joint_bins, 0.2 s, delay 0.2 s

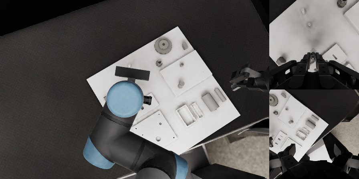R joints -203 -116 117 -89 -90 17, 328 -244 299, -2 1 -100, -64 -76 0, 85. L joints -225 -77 127 -151 -87 -17, 450 10 55, 16 -9 -98, -46 -89 0, 12. Camera 317 44 833, 19 -7 -98, -32 -95 0

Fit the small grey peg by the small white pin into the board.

128 128 128 128 128 128 255 128 128 128 128 128 128 0
